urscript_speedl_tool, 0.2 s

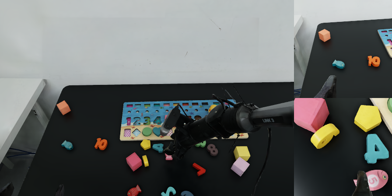R 48 595 349, -49 84 22, 44 2 90, 50. L -249 431 151, 4 33 94, 100 4 -6, 100. Camera 642, -4 73 68, 100 5 0

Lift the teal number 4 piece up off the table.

speedl(in_tool([-0.012, -0.021, 0.000, -0.03, -0.01, 0.02]), a=5) # right
rq_move(129) # right
speedl(in_tool([0.000, 0.000, 0.000, 0.00, 0.00, 0.00]), a=5) # left
rq_move(0) # left
